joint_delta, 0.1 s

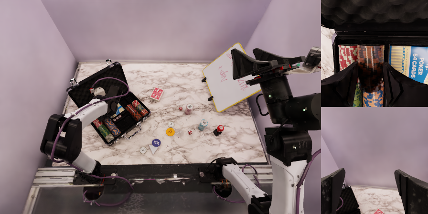R joints 6 47 86 -14 -9 19, 218 -240 580, 87 26 42, 38 -89 -24, 83. L joints -18 91 55 -39 -39 -49, 309 299 58, 38 54 -75, 64 -74 -21, 40. Camera -135 12 889, 51 -3 -86, -2 -100 2

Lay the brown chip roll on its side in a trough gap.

L500500500500500500492
